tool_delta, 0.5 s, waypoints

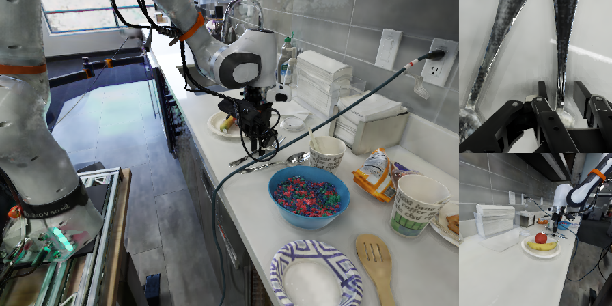R 70 457 703, 0 100 -1, -60 1 80, 34. Camera 472, -2 55 83, 100 4 0

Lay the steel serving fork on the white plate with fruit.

R502501501500500501499
